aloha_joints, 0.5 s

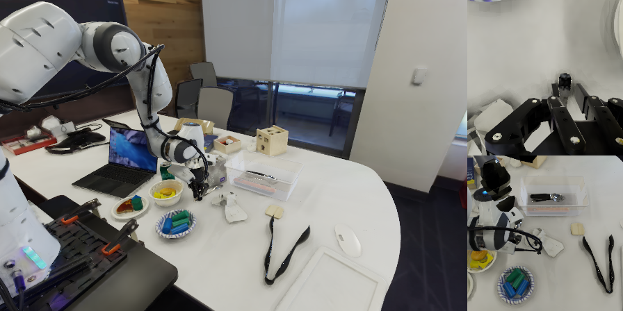R joints -5 56 1 -109 -5 164 9, 571 -32 15, -2 1 -100, 18 98 0, 28. Camera -49 -614 642, 76 47 -45, 52 -85 -2
[-0.094, 0.971, 0.022, -1.904, -0.080, 2.860, 0.159, 0.32]

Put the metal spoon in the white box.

[-0.086, 0.987, 0.012, -1.898, -0.079, 2.886, 0.170, 0.32]
